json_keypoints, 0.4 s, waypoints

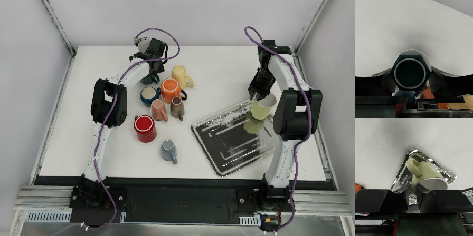R 395 -300 97, 14 -11 -98, -55 -84 1, 19. L 566 168 52, 63 33 -70, 42 -91 -5, 80. Camera -182 -6 940, 49 3 -87, 2 -100 -2
{"right": {"points": [377.8, -287.5, 214.6, 405.5, -284.0, 96.3, 384.3, -316.5, 96.8]}, "left": {"points": [489.8, 127.7, 136.0, 586.7, 122.1, 49.5, 544.8, 213.0, 54.8]}}

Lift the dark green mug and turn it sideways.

{"right": {"points": [377.4, -287.0, 219.6, 406.6, -282.6, 101.7, 385.5, -315.2, 101.7]}, "left": {"points": [491.4, 125.9, 149.6, 581.9, 137.3, 66.3, 557.6, 190.5, 67.8]}}
